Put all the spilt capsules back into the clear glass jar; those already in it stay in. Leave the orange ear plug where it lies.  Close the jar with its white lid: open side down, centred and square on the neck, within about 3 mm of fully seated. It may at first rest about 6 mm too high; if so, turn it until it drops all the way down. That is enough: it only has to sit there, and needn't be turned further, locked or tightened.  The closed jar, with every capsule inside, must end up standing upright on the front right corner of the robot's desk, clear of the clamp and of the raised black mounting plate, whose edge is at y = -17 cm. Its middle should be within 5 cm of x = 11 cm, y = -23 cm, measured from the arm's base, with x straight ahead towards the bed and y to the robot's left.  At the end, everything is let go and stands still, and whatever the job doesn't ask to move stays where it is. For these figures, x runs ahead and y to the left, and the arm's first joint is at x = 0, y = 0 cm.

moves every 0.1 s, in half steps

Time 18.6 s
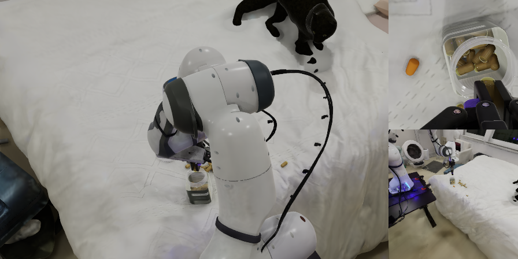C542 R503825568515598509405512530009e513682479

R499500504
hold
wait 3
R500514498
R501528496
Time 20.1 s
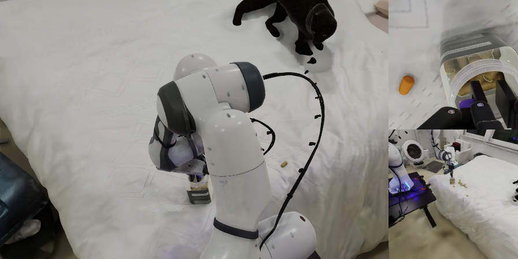C542 R504836566516598508405513530016e510687485

R500498502
hold
hold
hold
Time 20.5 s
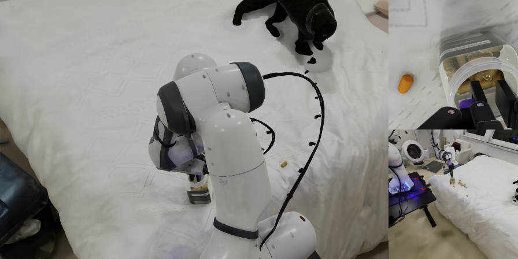C542 R504836567516598509405513530016e510687485

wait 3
R500482500
R499464504
R499428506
R499398506
R526404512497506503511
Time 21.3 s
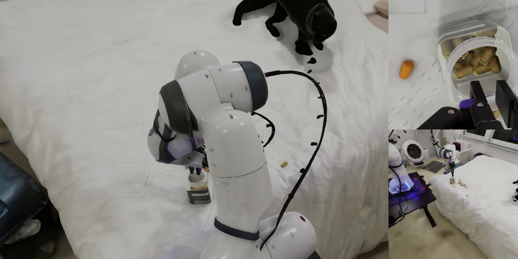C542 R504829570516598509406513531017e512685483

R552424518497508503511
R566452517495510505508
R577480521496512507500
R579496522494512508500
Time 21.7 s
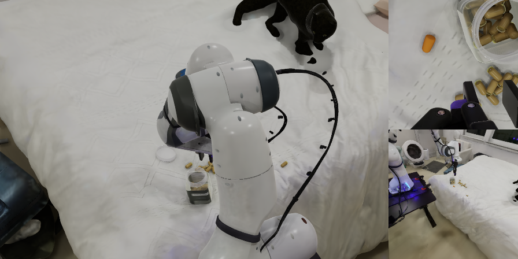C542 R512822574516598509408512537027e516682481

R580504526494512508500
R580508532494512508500
R581512536494512510500
R579516539494514510500
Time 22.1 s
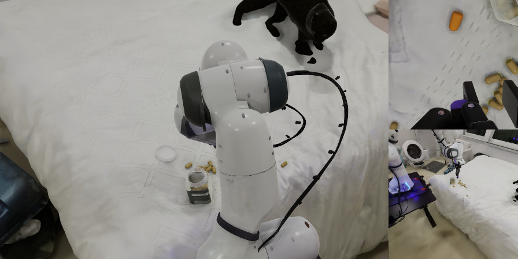C542 R528822579514599507411509546027e521684484

R578516541494514510500
R576518542494514510500
R574518542494512510500
R572522542495512512500
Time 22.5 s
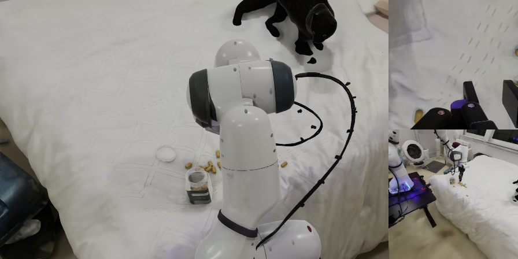C542 R542823585512599505416508553027e526687489

R570526543495512512500
R570530543496514511500
R568538543496514511500
R566544544496514511500
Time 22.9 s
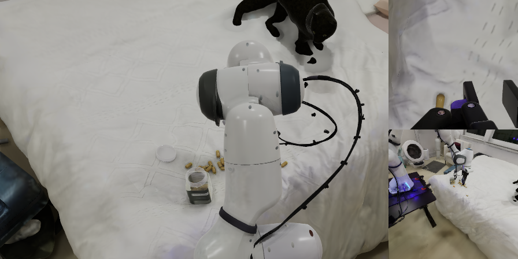C542 R553826590510599504420506560027e530692494

R564550544495512514500
R565552546495512514500
R565554546497512513500
R563552547497512513500
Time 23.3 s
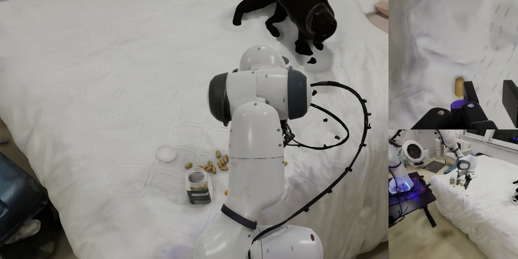C542 R567833595507600501426504567027e536700501

R540542538498508511500
R533538535498508511500
R524532531498506511500
R522528530498506511500
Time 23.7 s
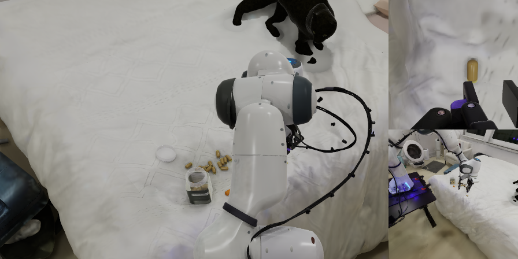C542 R574838599505600501430503571027e540707505

R521526526498504511500
R518522522498504511500
R510518518500502510500
R506516517500502510500
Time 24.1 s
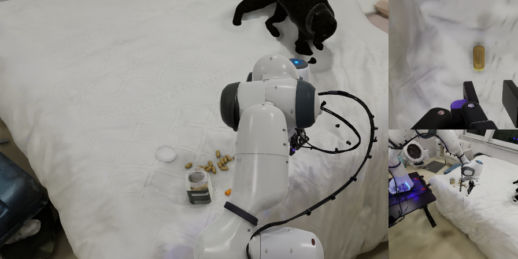C542 R578841601504600500432503573027e543712507

R502514516500500510500
R501514514498500511500
R503514514498500511500
R505514513500500508500
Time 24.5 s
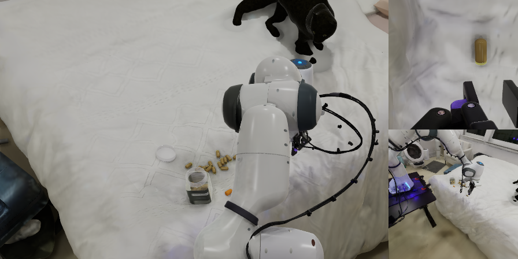C542 R580842602503600500433502575027e544714508

R500512510500500508500
R494510508500498508500
R491506506500498508500
R489504505500498508500
